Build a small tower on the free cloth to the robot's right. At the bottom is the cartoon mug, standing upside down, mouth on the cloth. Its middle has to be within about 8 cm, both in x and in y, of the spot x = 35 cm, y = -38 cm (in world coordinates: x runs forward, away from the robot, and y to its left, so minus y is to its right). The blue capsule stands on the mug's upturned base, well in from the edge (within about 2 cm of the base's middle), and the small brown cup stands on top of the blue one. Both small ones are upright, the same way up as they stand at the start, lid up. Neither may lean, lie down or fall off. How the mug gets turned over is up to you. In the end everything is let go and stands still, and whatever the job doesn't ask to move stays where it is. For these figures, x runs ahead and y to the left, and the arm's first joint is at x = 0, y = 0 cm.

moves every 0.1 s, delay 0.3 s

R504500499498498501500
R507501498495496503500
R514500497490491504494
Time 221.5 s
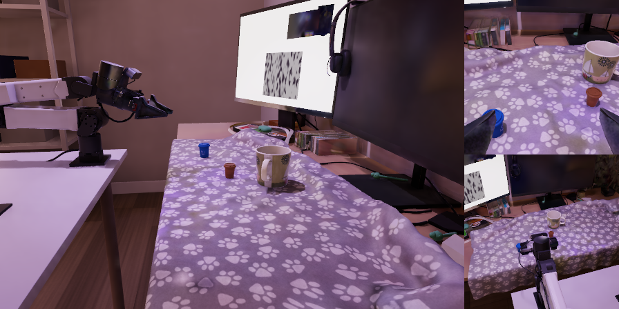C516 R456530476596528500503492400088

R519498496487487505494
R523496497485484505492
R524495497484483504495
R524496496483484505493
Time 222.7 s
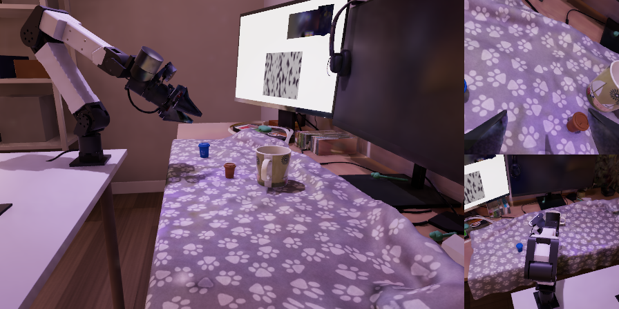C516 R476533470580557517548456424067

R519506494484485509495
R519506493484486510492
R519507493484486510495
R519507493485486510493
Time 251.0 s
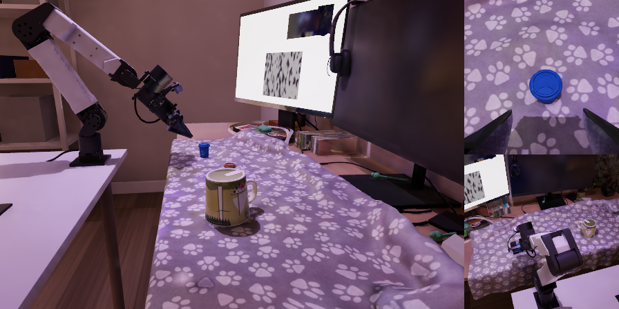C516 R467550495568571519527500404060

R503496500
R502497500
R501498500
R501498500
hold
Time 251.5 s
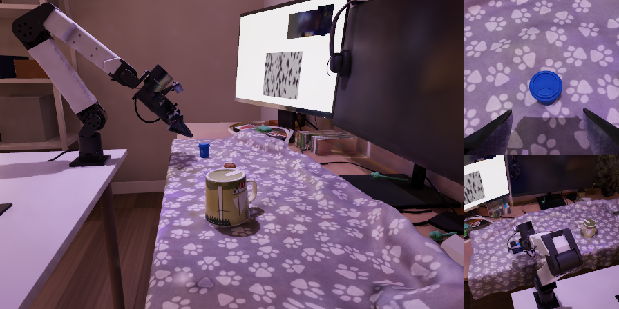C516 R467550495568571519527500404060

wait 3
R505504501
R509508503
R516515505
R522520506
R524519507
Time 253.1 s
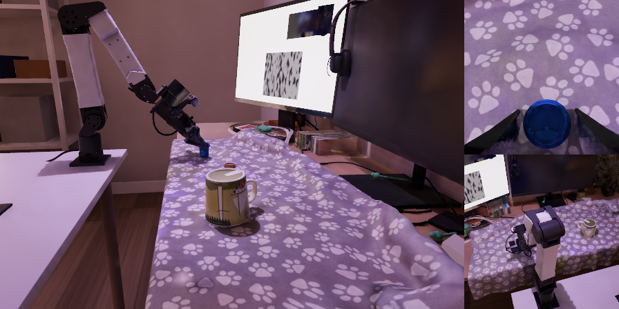C516 R479560498568570519527500404042

R498502500500499501488
R499493496500501501490
R499484492500502501490
R502473477500508500490
R501469463500512501490
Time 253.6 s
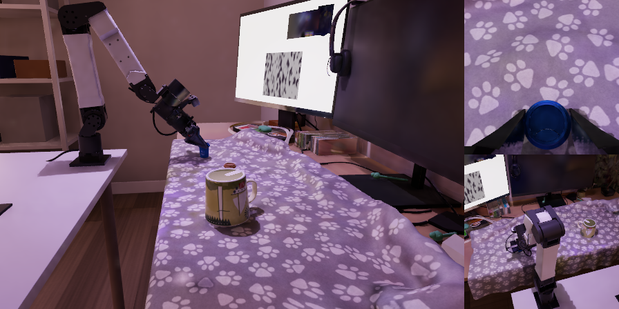C516 R479560498568571519527500404037

R501475459500513502490
R499485462500512503490
R499490465500510502490
R500492477501506501490
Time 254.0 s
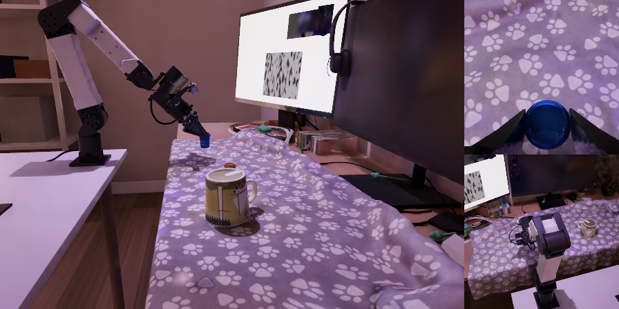C516 R481549488571569511515500401037

R501492477501506501490
R502492471501508501490
R503490464500510500490
R502493476500507500490
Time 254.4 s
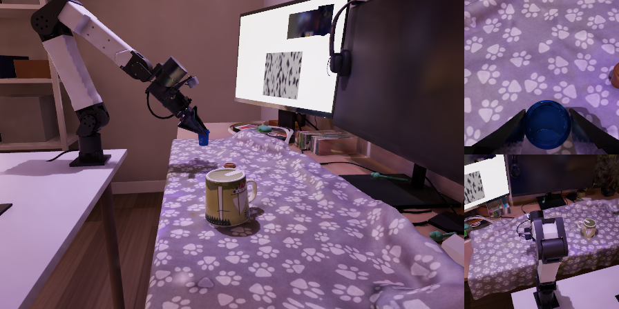C516 R481544476571571502502501400037

R502494476500506500490
R502494469500508500490
R503492462500510500490
R502495475500507500490
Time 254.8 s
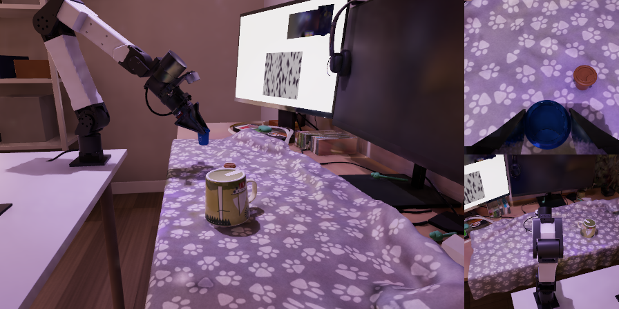C516 R482541464570571494490502401037

R502496476500506501490
R502496469501508501490
R503494462500510500490
R502496475500507500490
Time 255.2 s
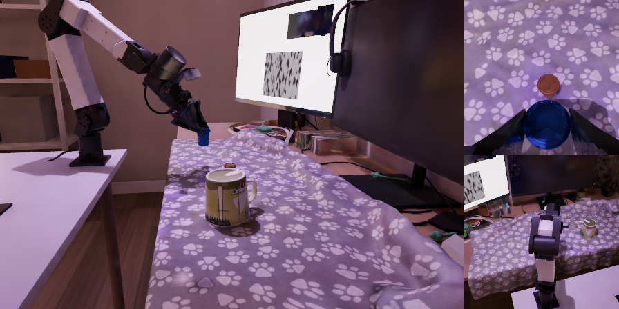C516 R483539453569571486478502402037

R502496475500507500490
R502496469501509500490
R502495462501511500490
R502497474501507500490
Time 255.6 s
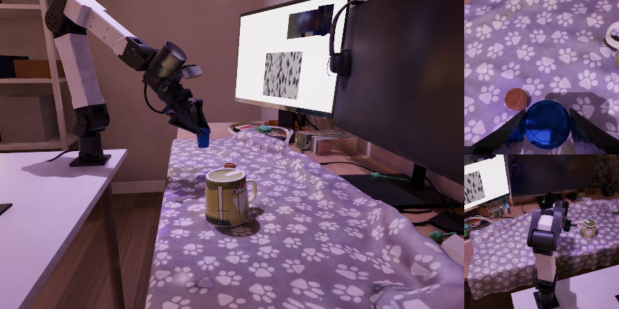C516 R484537441567571479468502405037

R502498474501507500490
R502497468501509501490
R502496461500511500490
R501498474500508500490
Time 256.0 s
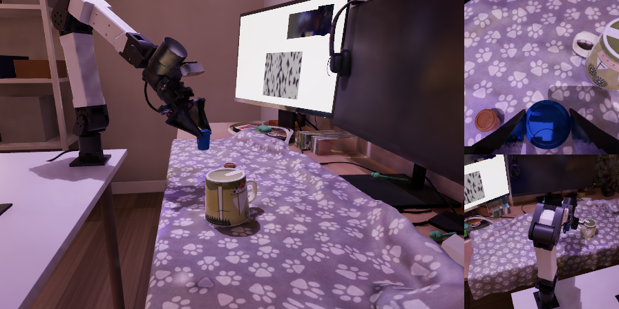C516 R485536429564571472457503410037

R501499476501508500490
R502498474501508500490
R501499473500508500490
R500500478500507501490
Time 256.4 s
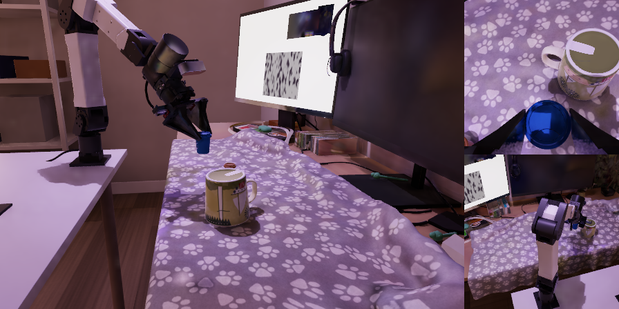C516 R486535418561572465448503415037

R500500483500506501490
R500500487501504500490
R500501489501503500490
R500500491501503500490
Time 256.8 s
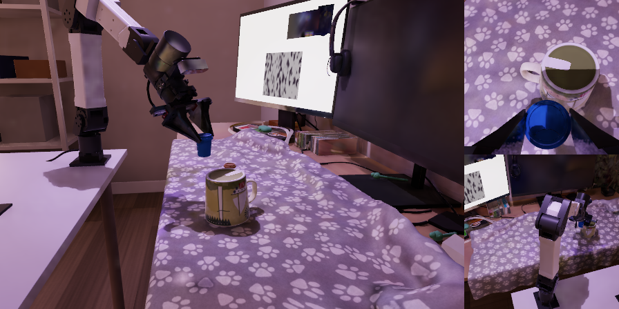C516 R487534409558572460440503420037

R500500492500503500490
R500501492500503500490
R500501490500503501490
R500500490500503500490
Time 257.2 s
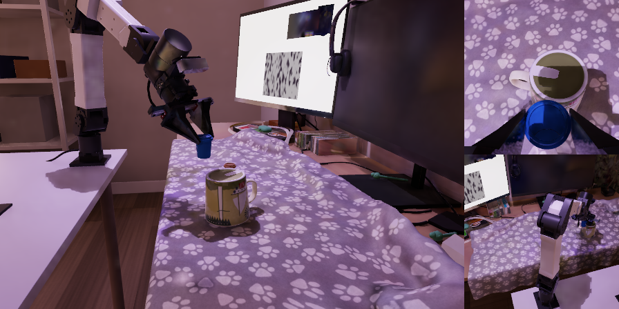C516 R487533405556572459437504422037

R500500494
R500501497
hold
hold
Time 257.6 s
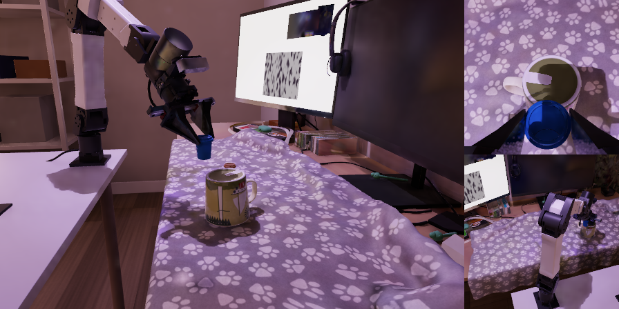C516 R487533402555572457435504424037

hold
hold
hold
hold
R509500490
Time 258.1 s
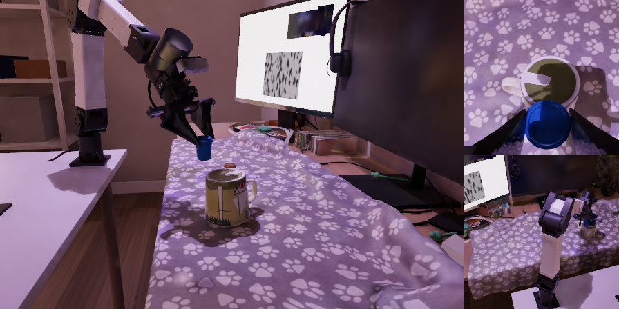C516 R487534402555572457435504424037

R517500483
R513501487
R511504490
R511506490
R511507491
R509505492
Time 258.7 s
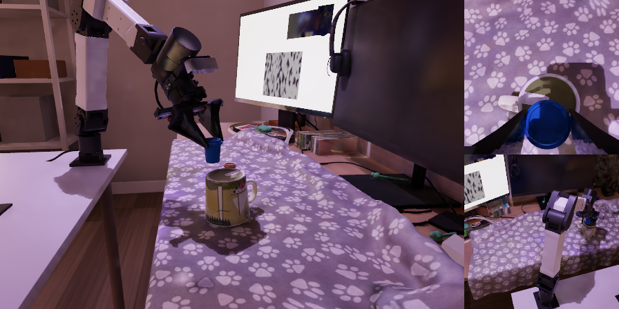C516 R492533397555571456434504425037

R507503494
R506503495
R505502496
R504504498
